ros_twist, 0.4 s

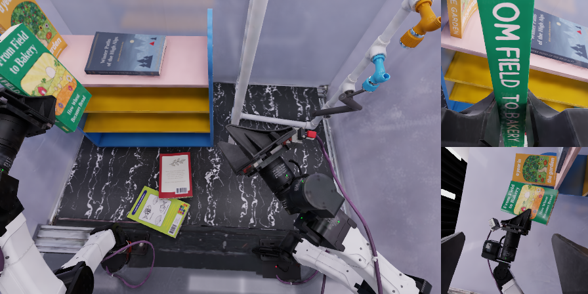R 193 -60 494, 77 61 19, 14 14 -98, 96. L 260 344 501, 99 10 -9, 13 -95 29, 23. Camera -28 -41 903, 44 0 -90, 4 -100 2

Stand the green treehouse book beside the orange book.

right_twist: {linear: {x: 0.000, y: -0.002, z: 0.005}, angular: {x: 0.04, y: -0.03, z: 0.00}}
right_gripper: {position: 0.095}
left_twist: {linear: {x: 0.004, y: 0.062, z: -0.018}, angular: {x: 0.27, y: -0.07, z: 0.05}}
left_gripper: {position: 0.000}
